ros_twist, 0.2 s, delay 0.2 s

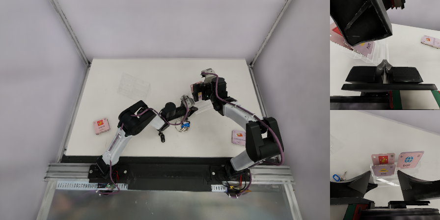R 420 -174 124, 81 32 -49, 38 -93 1, 85. L 354 -153 41, 42 -90 -7, -91 -42 -2, 0. Camera -179 11 941, 50 2 -87, 2 -100 -1

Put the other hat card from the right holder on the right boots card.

right_twist: {linear: {x: 0.020, y: 0.009, z: -0.012}, angular: {x: 0.00, y: 0.00, z: 0.00}}
right_gripper: {position: 0.085}
left_twist: {linear: {x: 0.003, y: 0.000, z: 0.000}, angular: {x: 0.00, y: 0.00, z: 0.00}}
left_gripper: {position: 0.000}
